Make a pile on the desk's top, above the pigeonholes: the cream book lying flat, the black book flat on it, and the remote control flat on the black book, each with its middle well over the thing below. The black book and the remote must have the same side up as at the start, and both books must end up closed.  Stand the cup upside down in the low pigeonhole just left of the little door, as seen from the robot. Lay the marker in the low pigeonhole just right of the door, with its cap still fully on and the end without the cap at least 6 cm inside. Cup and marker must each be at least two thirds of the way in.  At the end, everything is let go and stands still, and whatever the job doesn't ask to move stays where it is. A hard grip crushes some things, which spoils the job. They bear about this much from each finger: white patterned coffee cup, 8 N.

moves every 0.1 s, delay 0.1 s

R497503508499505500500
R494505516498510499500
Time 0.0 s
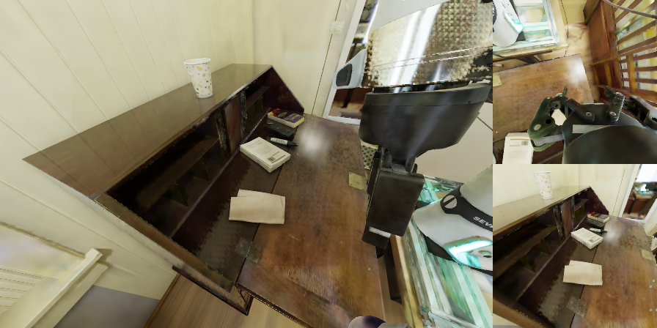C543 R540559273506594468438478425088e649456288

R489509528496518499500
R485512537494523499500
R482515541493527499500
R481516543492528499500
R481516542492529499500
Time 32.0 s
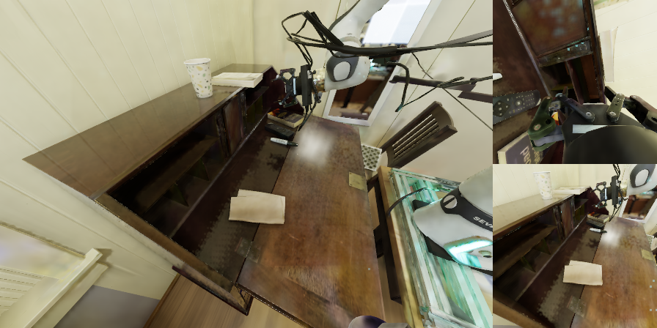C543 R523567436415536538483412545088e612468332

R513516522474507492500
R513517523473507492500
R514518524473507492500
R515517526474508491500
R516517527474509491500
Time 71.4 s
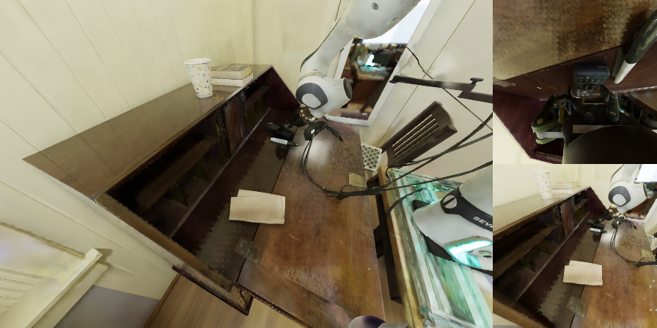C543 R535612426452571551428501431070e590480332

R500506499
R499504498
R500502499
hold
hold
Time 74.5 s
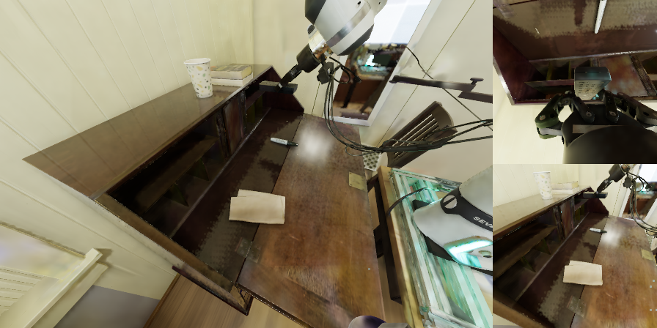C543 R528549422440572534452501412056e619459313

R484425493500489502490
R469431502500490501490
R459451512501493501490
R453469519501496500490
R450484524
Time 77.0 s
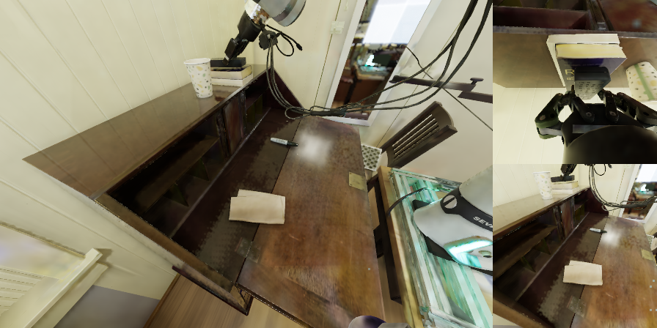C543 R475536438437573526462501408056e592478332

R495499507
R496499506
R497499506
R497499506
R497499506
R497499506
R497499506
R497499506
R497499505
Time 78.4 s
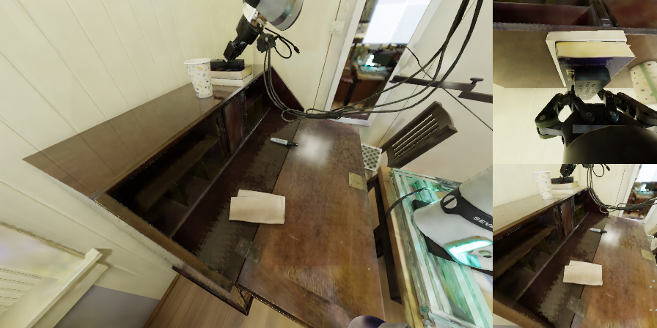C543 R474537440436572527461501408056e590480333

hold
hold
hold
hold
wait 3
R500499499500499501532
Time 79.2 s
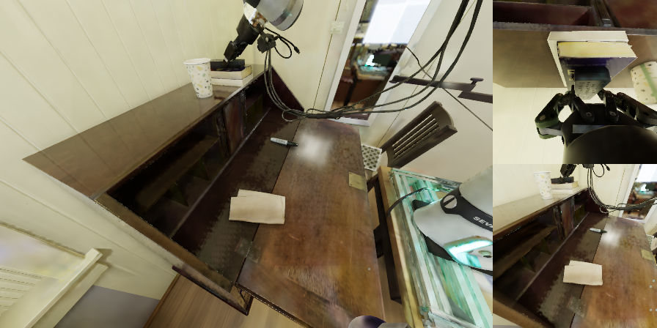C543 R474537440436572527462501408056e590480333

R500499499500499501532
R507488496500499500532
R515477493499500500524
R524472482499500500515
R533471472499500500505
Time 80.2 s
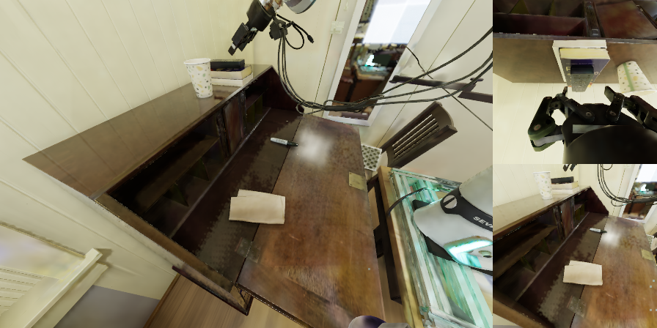C543 R486529430435570528462501407088e602468324

R533513455
R534512454
R536512451
R530508458
R528509455500499503500
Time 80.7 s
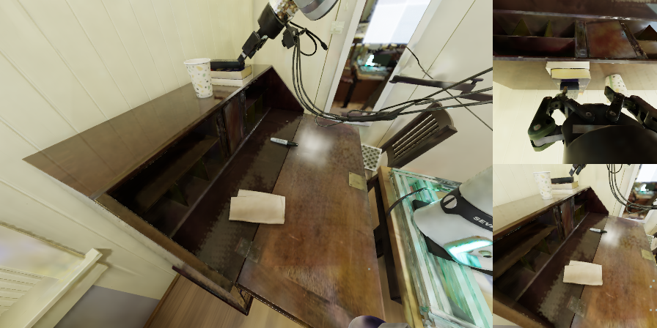C543 R494533418435571527462501407088e610462316

R527510452501498506500
R528513449502498508500
R522512453503498511500
R516508462503498510500
R510505469504497512500
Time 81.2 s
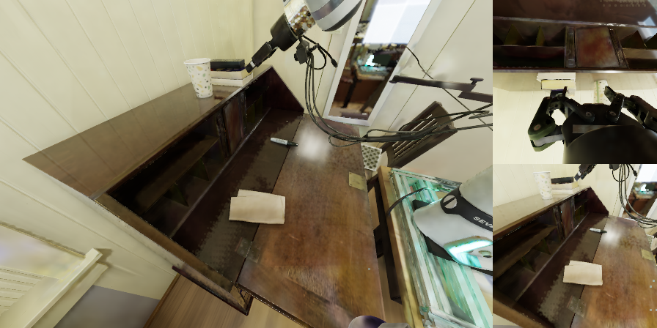C543 R499538406426561528464499407088e616459310

R506502477504498510500
R501502478506497514500
R496502478507497518500
R492502475508496522500
R490502475509495525500
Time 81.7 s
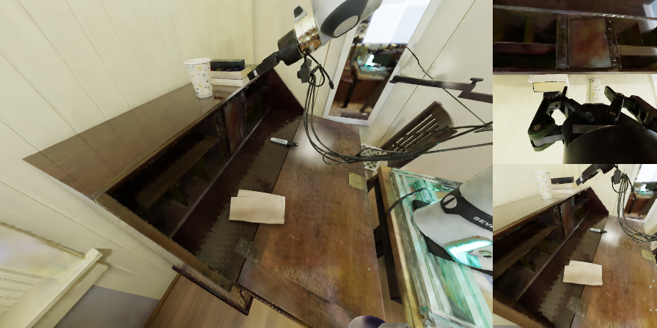C543 R497540399416546529466498406088e617458309

R490501478510495526500
R493501483510495526500
R492502485510496525500
R490504485509496524500
R493504489506497518500
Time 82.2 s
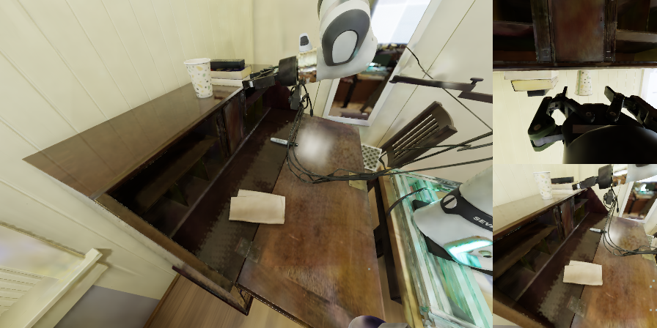C543 R491542392405513527472500404088e616459311

R492504494504498511500
R491501499502499506500
R490497500501499505500
R489495501501499504500
R487496501501499503500
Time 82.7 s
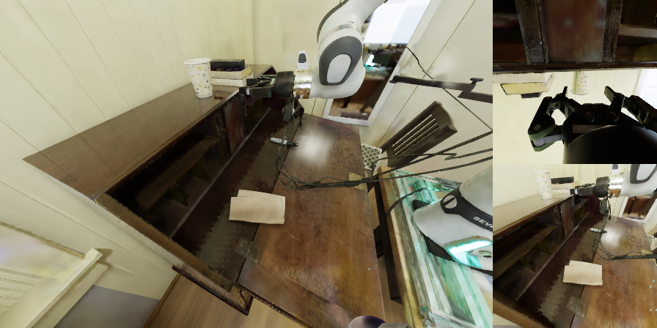C543 R488544391404504526474501404088e612461314

R486498501500499503500
R485499500500499503500
R486500499
R489500498
R492499497
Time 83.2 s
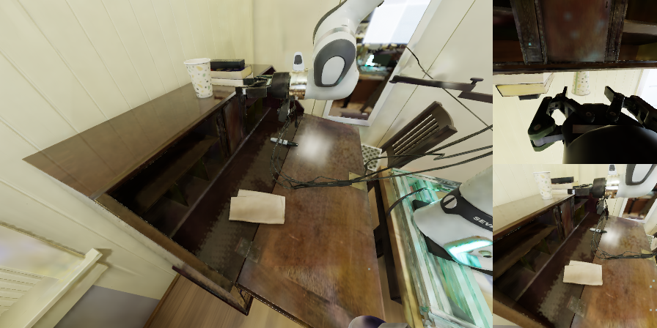C543 R485544392404503526474501404088e610461315

R494497497
R495496497
R496497497
R498498499
R499500500
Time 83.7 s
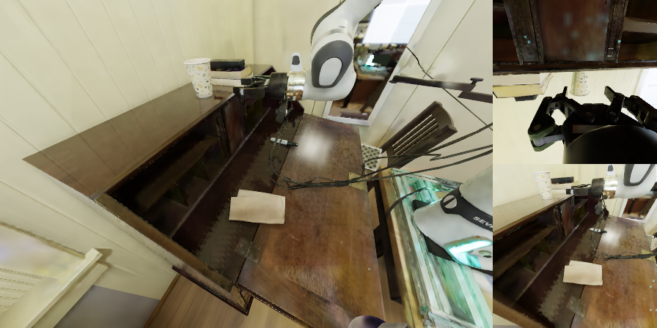C543 R484543391403501525475501403088e609462315

hold
hold
hold
hold
hold
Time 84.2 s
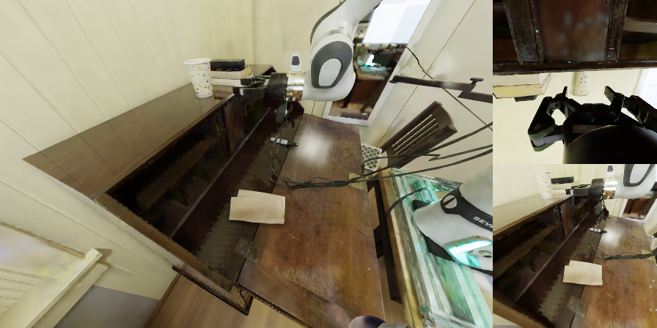C543 R484544391403501526474501403088e608462315

hold
R489499503
R478499506
R467500510
R460503512
R456505514
R454506514
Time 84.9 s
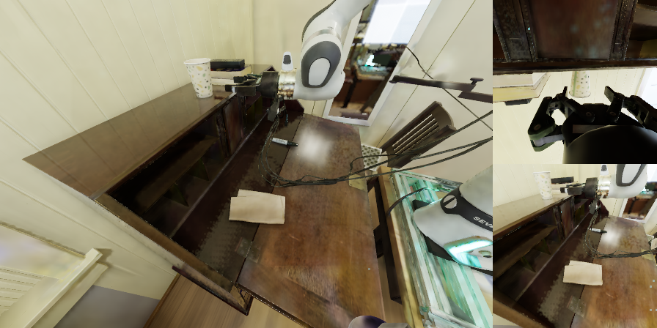C543 R474542394403499525475501403088e603465317

R457506514
R460505513
R466505512e473517504
R470504511e475516502
R473504510
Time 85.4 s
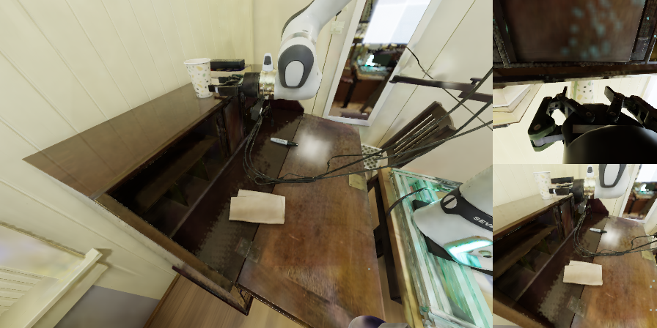C543 R460542397403499525475501403088e594471320

R477504509
R482504510
R489504509
R491503509
R492503508
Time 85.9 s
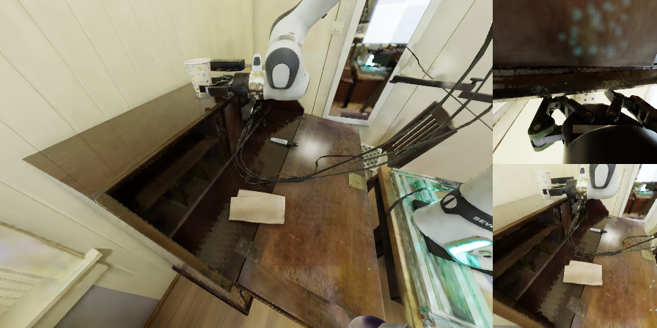C543 R454543398403499524476501403088e589474320

R491502508e490507497
R491502507e489507496
R491503506
R493503505
R496504506
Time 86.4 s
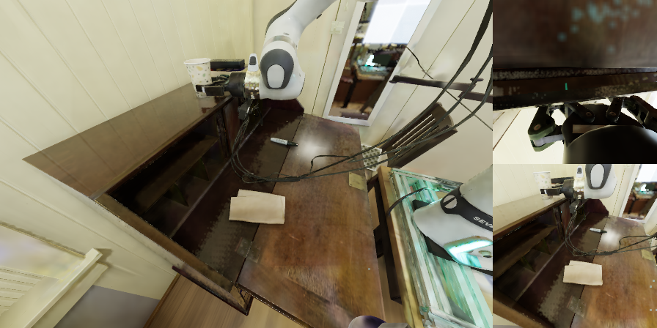C543 R451543399403499524476501403088e586476320

R499503506
R501503506
R502503506
R502503505
R501502504
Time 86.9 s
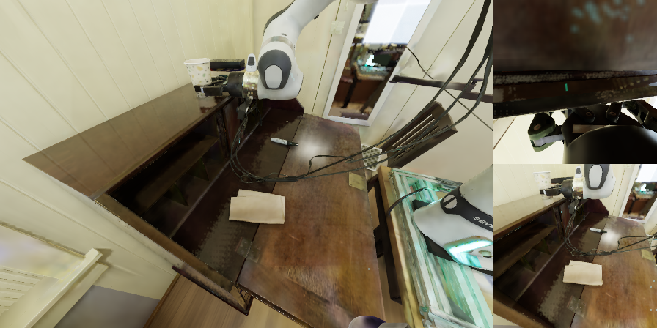C543 R451543400403500525475501403088e585477320

R501501502
hold
hold
hold
hold
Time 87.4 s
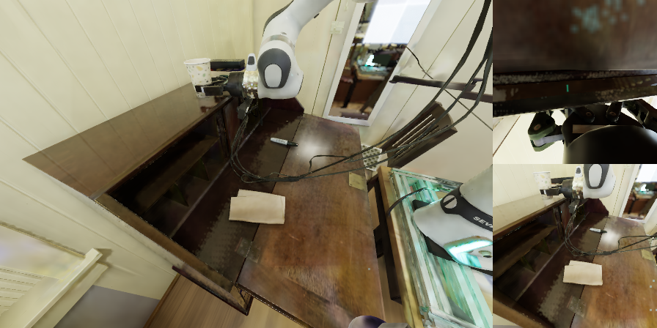C543 R451543401403501526474500403088e585477320

R500500500500500500487
R500500500500500500487
R500500500500500500490
hold
R500480500
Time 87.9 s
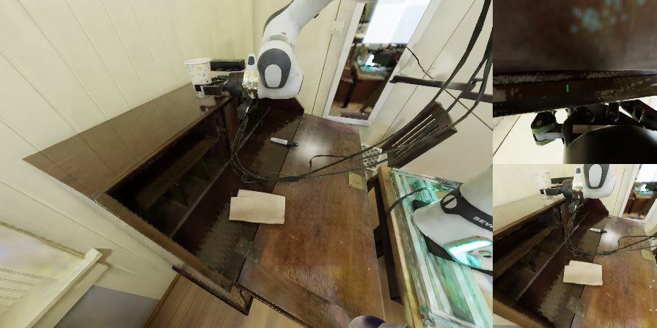C543 R451543401403501526474500403075e586476320

R500460500
R513461496
R528469490
R543483485
R554493480
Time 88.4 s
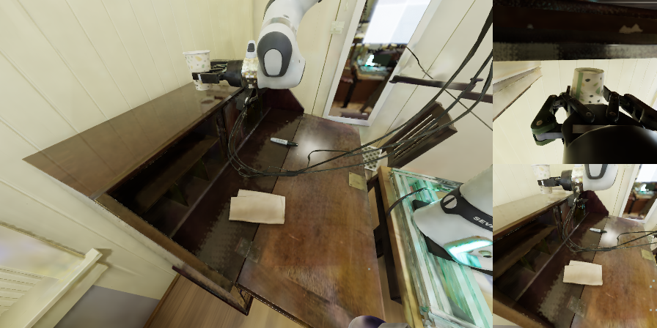C543 R453534402404500528472499404075e590473318

R560497476
R562495473501497500500
R562493471502497501500
R563492470503496501500
R549492474503496501500
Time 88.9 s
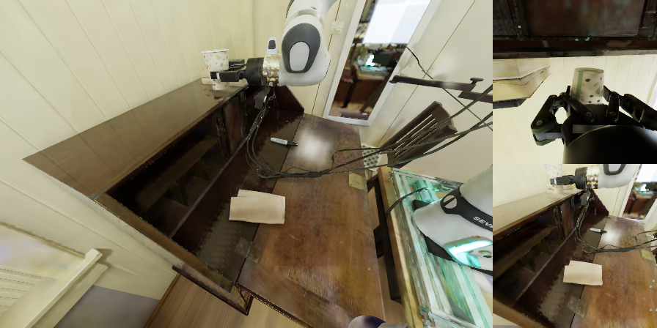C543 R472534398404503529471498404075e602465315

R548492474503496501500
R546492475503496502500
R545492476504496502500
R543492477504496502500
R535492479504497501500
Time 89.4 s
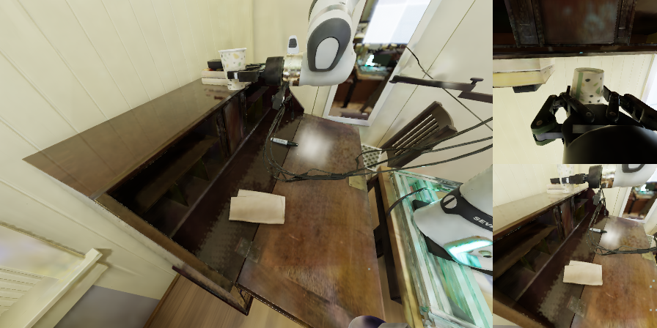C543 R484534395404503529471498404075e611460312

R530492480503497501500
R525492481503496501500
R523493482504496501500
R522494484504496501500
R521494485504497502500
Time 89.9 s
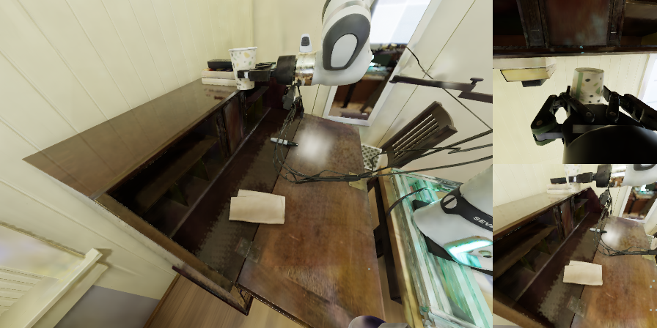C543 R490534393404503529471497404075e618458310

R520494485504497502500
R519493485504497502500
R518493486504497502500
R515493487504496502500
R512493487504496501500
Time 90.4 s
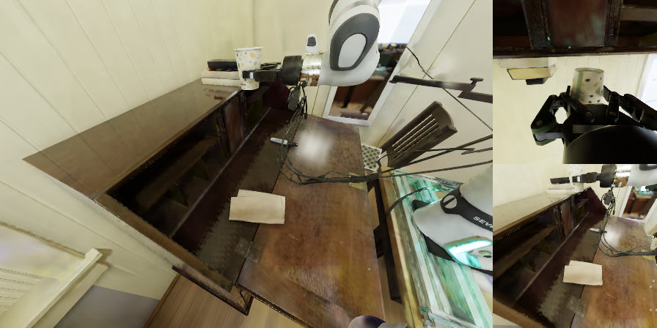C543 R494533392404503529471498404075e621458309

R510494488503496501500
R509494488503497501500
R508494488503497501500
R508495488503497501500
R508495490503497501500
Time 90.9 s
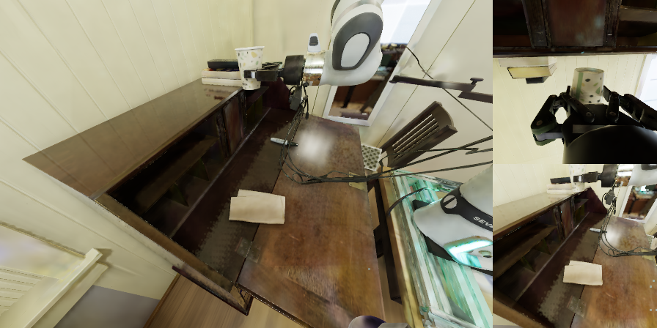C543 R495533390404502527473499404075e622457309

R506496493502498501500
R503497496
R500499498
R498500499
R497501500
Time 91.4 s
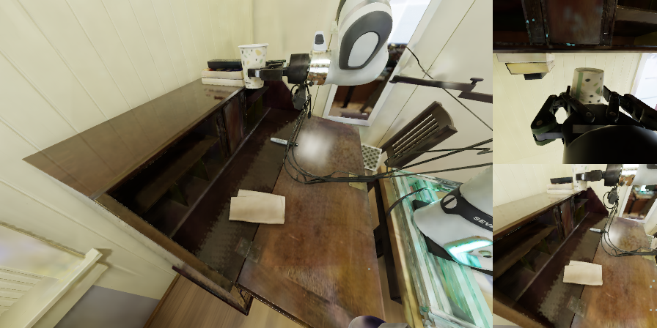C543 R497531388403501526474500403075e625457308

R498502501
R498502502
R499502502
R498502502
R498502502
R498502502
R498502502
R498501502477500506500
R498501502455500512500
R498500502436500517500
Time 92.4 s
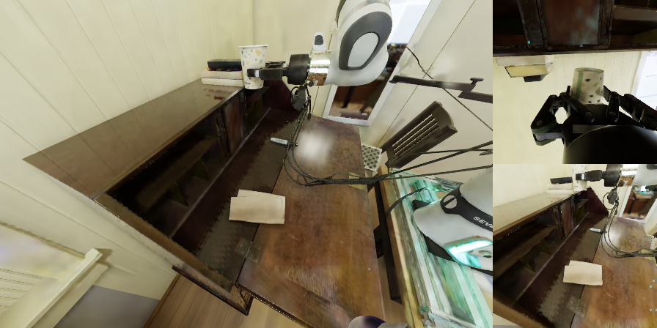C543 R497532388403501526475484405075e624457308

R499500502429500518500
R499499502445500514500
R500499502442500515500
R500499503436500517500
R500499502430500518500
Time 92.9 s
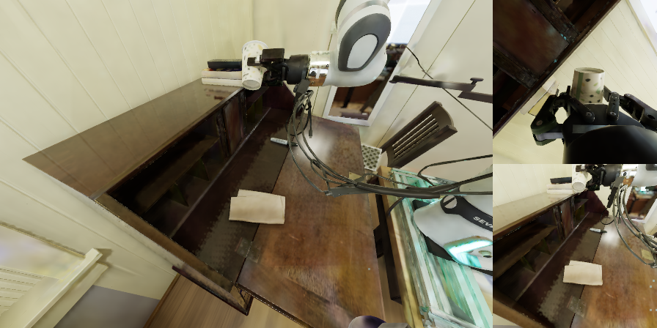C543 R497532388403501525486414451075e624457308

R499500502446500514500
R499500500443500515500
R494511492456500510500
R489521483465499507500
R485532476475499503500
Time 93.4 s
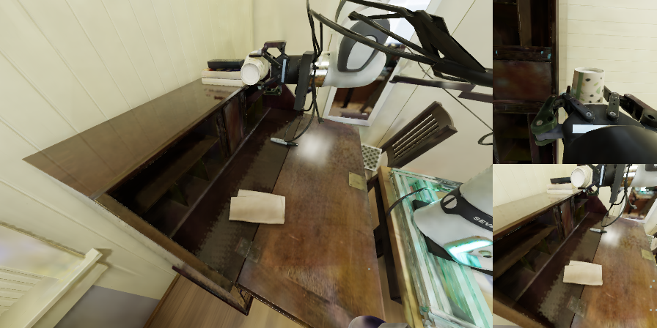C543 R496533387403502524499400502075e622457309

R484538473479500502500
R483540472481501501500
R487529480486501501500
R487528480486501501500
R487528480485502501500
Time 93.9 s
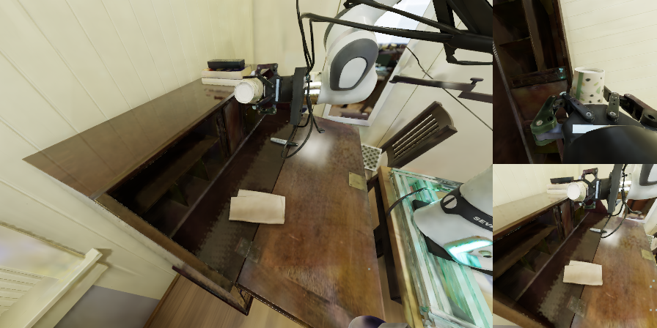C543 R490547377403507521498402522075e615459310

R485532476484502501500
R487526480487502501500
R487529479486501501500
R486530479485501501500
R485534476484502501500
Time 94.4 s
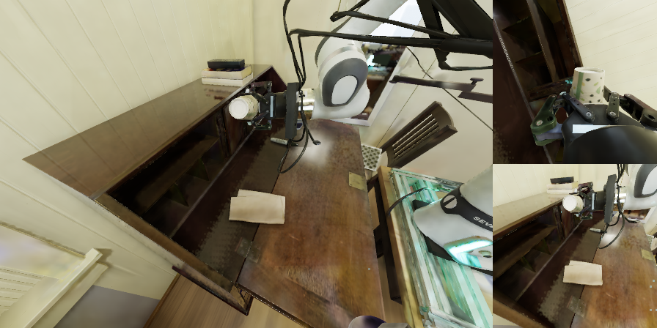C543 R485558369402510519497407536075e608461310

R487527481487502501500
R486529480487502501500
R485530480486502500500
R482533477484502500500
R484526482487502500500
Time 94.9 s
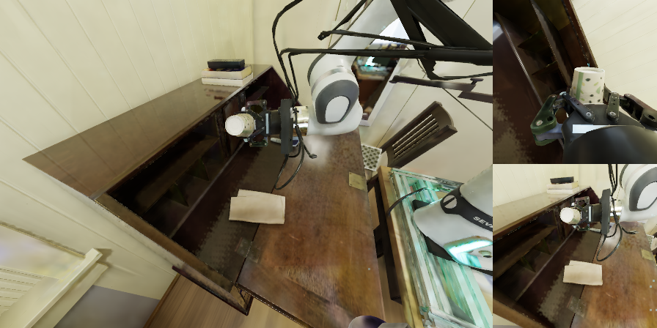C543 R482570360402514517496413549075e601464311

R482528481487502501500
R481530481486502501500
R480535478485502500500
R482529483487502500500
R480530484485502501500e475518506
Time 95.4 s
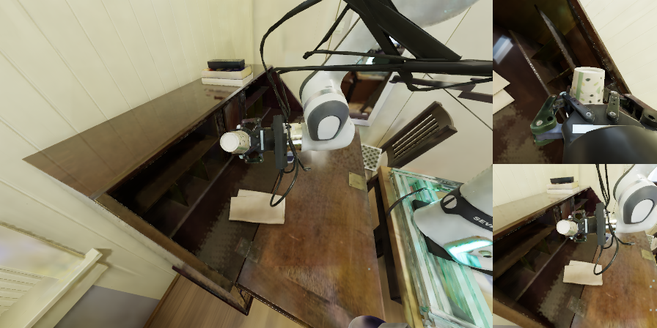C543 R477581351402517514495420560075e593469311

R477531485482503502500e473521509
R479527490483503502500
R478525499480504504500
R476521507477506506500
R474520512473507507500
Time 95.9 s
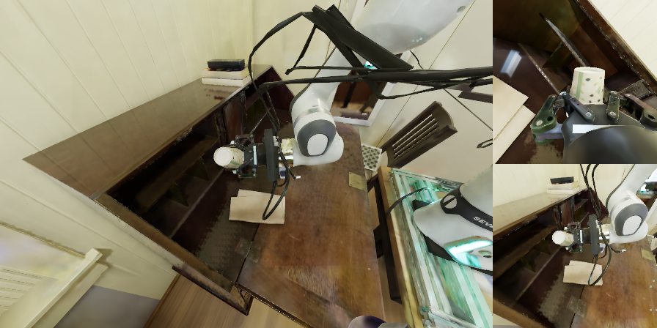C543 R470590347402516511498435576075e585475314

R473520513472507507500
R478515510479506506500
R482512511479506506500e489519520
R485509512477506506500e493517523
R487507515473506507500
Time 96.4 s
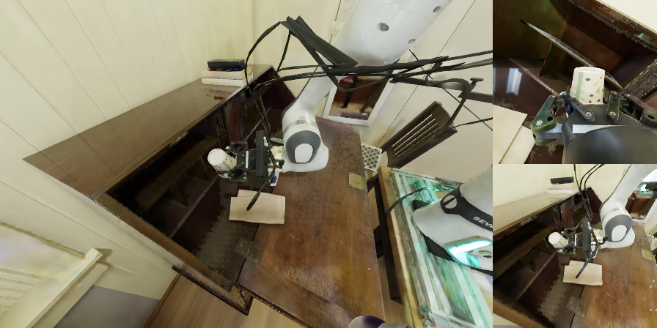C543 R465594349401512512505454589075e580481319

R489506517472505508500
R491505512479503506500
R492506508481502505500
R493506506482501505500e500511519
R494505507481501505500e502512522
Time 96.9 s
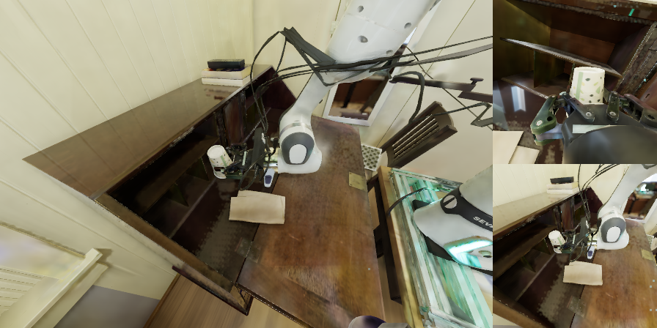C543 R463596354401508514512479597075e580485326

R495504507485501504500
R496505509485501504500
R495505508484500504500
R495504504487500503500e501509514
R495503502491500502500e501507511
